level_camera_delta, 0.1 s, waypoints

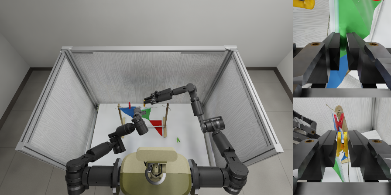R -18 1030 663, -89 46 -2, 11 24 96, 15. L -74 1097 606, -1 81 58, 13 58 -80, 8. Camera 1543, -1 83 56, 100 1 0

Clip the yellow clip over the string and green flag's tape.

R499501501499501500499 L499501505499500500492
